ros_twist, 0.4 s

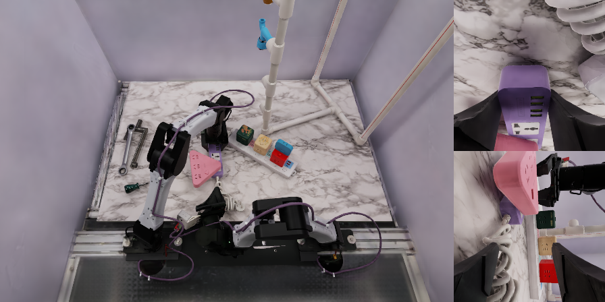R 155 91 66, 96 27 -10, 16 -20 97, 63. L 381 93 22, 14 6 -99, 11 -99 -4, 50. Camera -168 44 968, 49 0 -87, -1 -100 0

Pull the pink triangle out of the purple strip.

right_twist: {linear: {x: 0.024, y: 0.005, z: 0.000}, angular: {x: 0.00, y: 0.01, z: 0.00}}
right_gripper: {position: 0.064}
left_twist: {linear: {x: 0.002, y: -0.001, z: -0.006}, angular: {x: 0.15, y: 0.00, z: 0.10}}
left_gripper: {position: 0.010}
